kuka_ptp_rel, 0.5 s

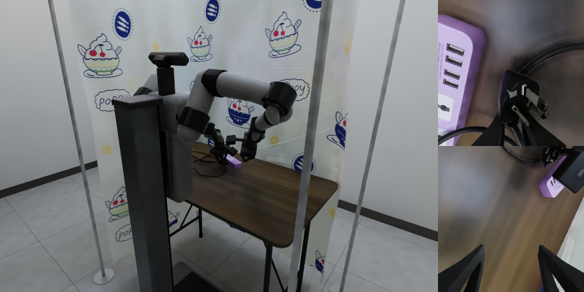R joints -59 80 -83 -134 -16 8 -29, 338 -118 155, 32 44 -84, 76 41 50, 51. L joints -35 42 -63 -116 -33 59 -62, 425 94 36, 18 -2 -98, -98 4 -18, 16. Camera -645 -751 628, 73 59 -34, 63 -78 0

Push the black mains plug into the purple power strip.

R: GRIP(52.0)
L: PTP_REL {A1 -3.07, A2 1.35, A3 -0.10, A4 -2.97, A5 0.93, A6 1.62, A7 -2.54}
L: GRIP(0.0)
